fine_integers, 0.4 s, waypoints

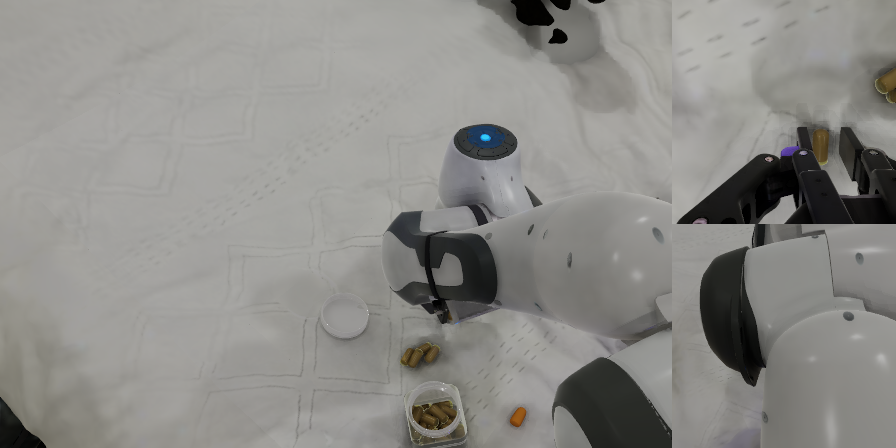R 654 -258 28, -1 0 -100, 28 96 -1, 26. Camera 268 243 1011, 49 -37 -79, -61 -80 0
65433,-25809,2759,-4472,-30993,73,2594

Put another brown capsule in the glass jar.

65886,-26087,2409,-4527,-31070,14,2687
